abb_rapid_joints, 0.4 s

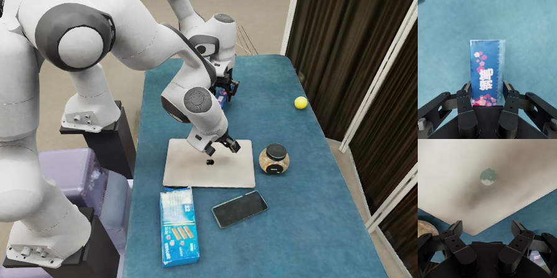R joints 26 22 12 -133 78 176 47, 471 47 68, 25 36 -90, -74 67 7, 85. L joints -1 15 7 -141 -6 156 78, 476 304 56, 0 -1 -100, -92 38 -1, 50. Camera 406 -640 847, 1 67 -74, 100 -2 0
T_ROB_R: MoveAbsJ [26.1,21.6,11.6,-133.3,78.0,175.6,47.4], vmax, fine, tool0;
T_ROB_R: g_MoveTo 84.9;
T_ROB_L: MoveAbsJ [-0.9,15.1,6.6,-141.3,-5.7,156.3,78.4], vmax, fine, tool0;
T_ROB_L: g_MoveTo 50.3;

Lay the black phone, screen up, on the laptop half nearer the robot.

T_ROB_R: MoveAbsJ [32.0,18.8,-0.5,-137.9,56.9,171.3,70.2], vmax, fine, tool0;
T_ROB_R: g_MoveTo 84.8;
T_ROB_L: MoveAbsJ [-1.5,10.8,7.5,-141.5,-3.5,152.1,76.6], vmax, fine, tool0;
T_ROB_L: g_MoveTo 49.9;
